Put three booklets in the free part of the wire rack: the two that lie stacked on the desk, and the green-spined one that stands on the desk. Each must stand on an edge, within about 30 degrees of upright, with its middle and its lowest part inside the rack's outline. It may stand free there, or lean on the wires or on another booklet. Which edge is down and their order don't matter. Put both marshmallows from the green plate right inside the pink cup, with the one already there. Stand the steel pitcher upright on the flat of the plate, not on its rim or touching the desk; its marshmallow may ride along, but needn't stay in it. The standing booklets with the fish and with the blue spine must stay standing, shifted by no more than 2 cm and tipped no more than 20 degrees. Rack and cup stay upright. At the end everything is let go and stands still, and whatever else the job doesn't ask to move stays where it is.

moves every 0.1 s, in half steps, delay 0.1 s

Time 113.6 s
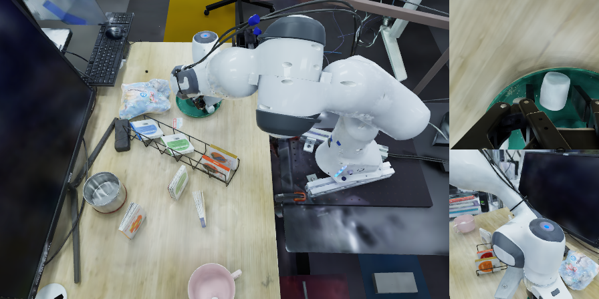C560 R486741436500600501416501445046e531606350

R501498496
R501498496
R501498496
R501498496
R501498496
R501498496
R500496497
R500496497
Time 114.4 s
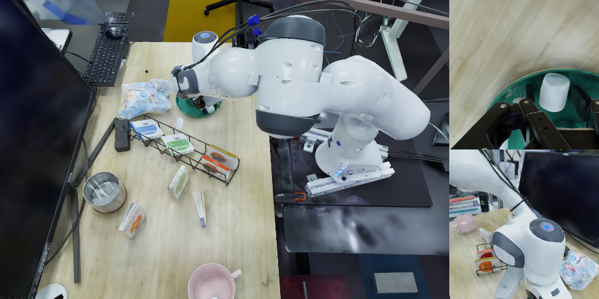C560 R486741435500600501416500445046e531606350

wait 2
R500496500500500500476
R500496500500500500476
R500496497500500500479
R500498497500500500489
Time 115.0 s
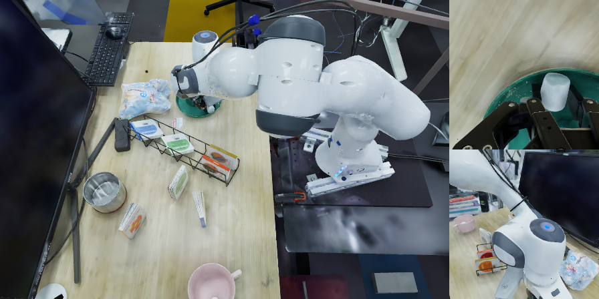C560 R486741435500600500416500446029e531606350

hold
hold
hold
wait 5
R504462496500498500500
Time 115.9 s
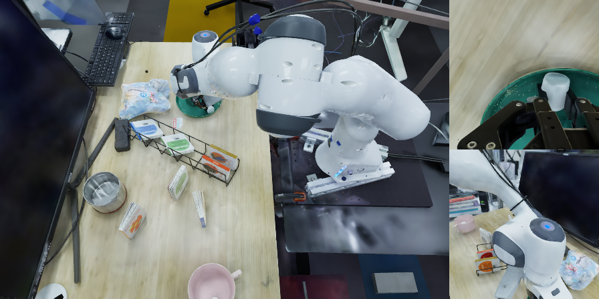C560 R486740435500600500416500445022e531606350

R504426493500496500500
R504400471499484499500
R505392447497474500500
R507398428496466502500
